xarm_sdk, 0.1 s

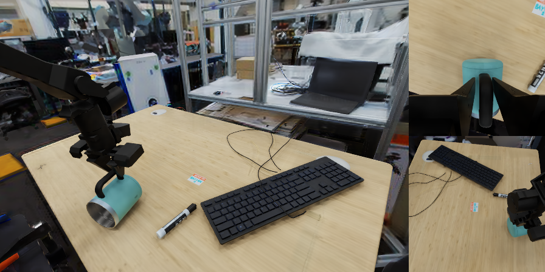R 383 127 114, 11 4 -99, 31 -95 0, 25. Camera 212 -351 430, 66 59 -47, 63 -77 -9
arm.set_servo_cartesian([382.7, 126.6, 114.3, -179.7, -6.8, 18.2])
arm.set_gripper_position(248)

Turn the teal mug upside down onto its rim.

arm.set_servo_cartesian([383.0, 126.5, 113.3, -179.6, 3.5, 18.2])
arm.set_gripper_position(252)
